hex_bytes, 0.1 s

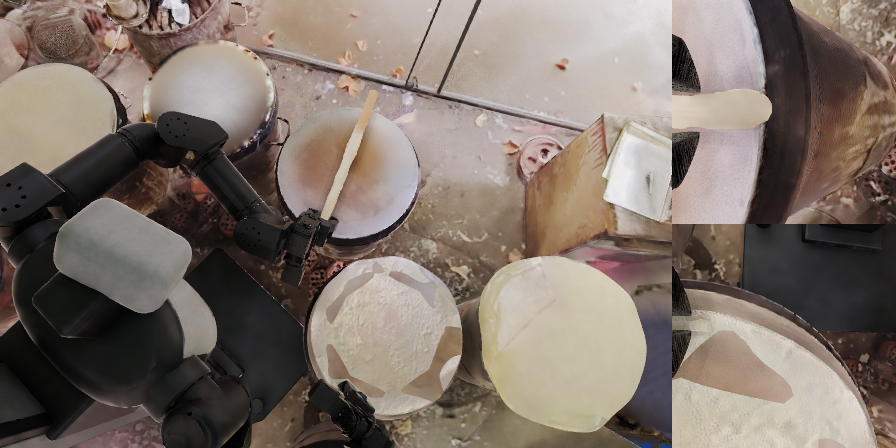R 9 1204 -119, -21 94 27, 65 -7 76, 9. L -27 1187 323, 19 86 47, -92 -1 39, 28. Camera 1262, 0 97 25, 100 0 0

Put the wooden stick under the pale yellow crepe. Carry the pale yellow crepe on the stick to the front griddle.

800800800800800800FFF7F683C7F583380A837FFF
